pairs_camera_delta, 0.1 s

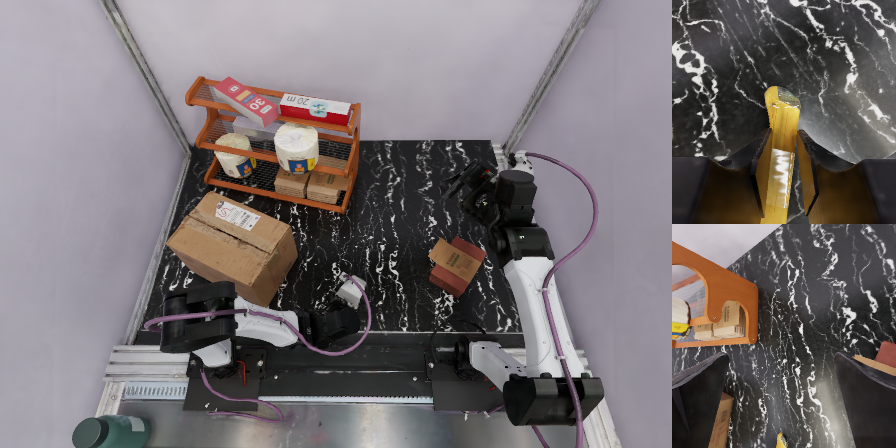R 288 -71 831, -6 -53 84, 82 46 35, 89. L 37 221 972, 45 -34 82, 85 45 -28, 24. Camera 975, -2 -51 -86

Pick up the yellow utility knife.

L: position x=-16 y=-43 z=-52 rotation rx=-1.8 ry=-1.1 rz=+4.8 grip=-24
